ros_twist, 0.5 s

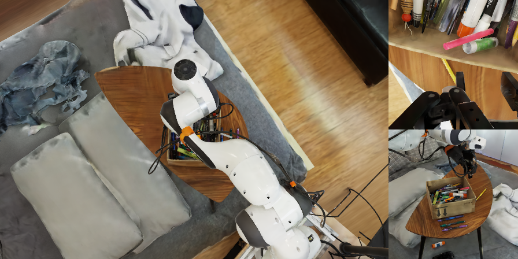R 634 -191 164, 5 -7 -100, 59 81 -3, 37. Camera 298 149 1503, 17 -19 -97, -74 -67 0

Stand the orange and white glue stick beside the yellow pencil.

twist: {linear: {x: -0.081, y: 0.089, z: -0.111}, angular: {x: -0.04, y: -0.07, z: -0.41}}
gripper: {position: 0.037}
